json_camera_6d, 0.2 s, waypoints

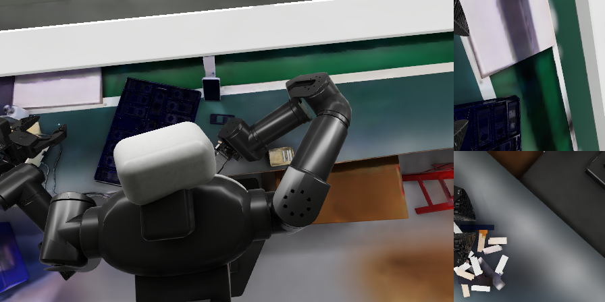R 26 16 1205, 0 20 98, -76 -63 13, 13. L -581 -106 989, 23 -63 74, 96 27 -6, 92. Camera 1197, 0 -20 -98
{"right": {"position": [0.026, 0.016, 1.205], "rotation": [-0.646, 0.748, -0.151, -0.763, -0.633, 0.129], "gripper": 0.013}, "left": {"position": [-0.581, -0.106, 0.989], "rotation": [0.162, -0.726, -0.668, 0.961, 0.271, -0.061], "gripper": 0.092}}

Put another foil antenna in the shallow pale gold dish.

{"right": {"position": [0.025, 0.016, 1.205], "rotation": [-0.646, 0.748, -0.152, -0.763, -0.633, 0.129], "gripper": 0.005}, "left": {"position": [-0.581, -0.106, 0.989], "rotation": [0.162, -0.726, -0.668, 0.961, 0.271, -0.061], "gripper": 0.092}}
